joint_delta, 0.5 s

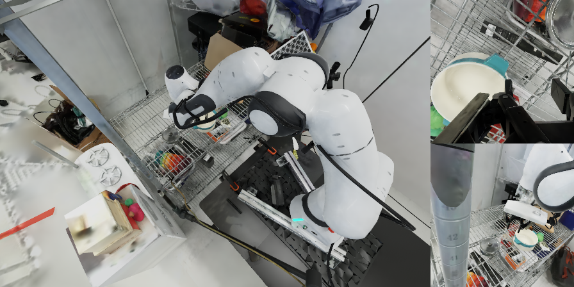R joints 11 42 -2 -98 -6 145 65, 685 107 113, 9 -6 -99, 76 65 3, 48. Camera 145 370 961, 35 -29 -89, -64 -76 0

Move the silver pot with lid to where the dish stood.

R545604483661476441526501
